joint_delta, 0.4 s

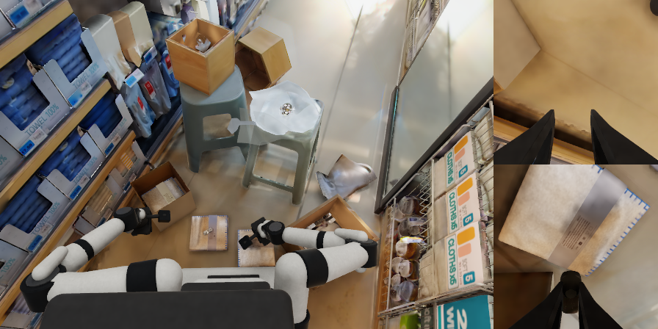R joints -46 56 -84 -122 -33 33 -55, 317 -123 154, 7 2 -100, 85 52 7, 13. L joints -55 89 -72 -123 3 31 -53, 322 339 261, 0 0 -100, -99 -17 0, 31. Camera -99 -33 1359, 55 -2 -84, -3 -100 1

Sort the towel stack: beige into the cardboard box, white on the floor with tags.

R601361496640455523530493 L500500500500500500500501
